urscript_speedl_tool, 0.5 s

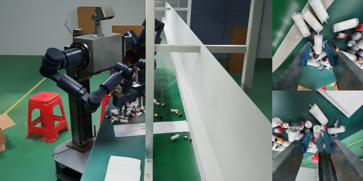R -89 784 1721, -17 96 23, -78 1 -62, 31. L 41 792 1871, 1 100 1, -75 1 -66, 31. Camera 842, 0 34 94, 100 0 0

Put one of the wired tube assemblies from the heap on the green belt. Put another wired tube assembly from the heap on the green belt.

speedl(in_tool([0.000, -0.003, 0.011, 0.00, 0.00, 0.00]), a=5) # right
rq_move(172) # right
speedl(in_tool([0.001, 0.000, 0.012, 0.00, 0.00, 0.00]), a=5) # left
rq_move(173) # left
